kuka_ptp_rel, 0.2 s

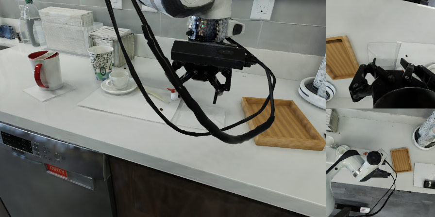R joints -14 46 -22 -69 23 116 -46, 684 -344 59, 7 4 -100, -15 99 3, 87. Camera 164 -461 348, 79 32 -52, 39 -92 2

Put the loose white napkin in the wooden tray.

PTP_REL {A1 -0.92, A2 2.74, A3 0.56, A4 2.76, A5 0.38, A6 -0.11, A7 -0.08}
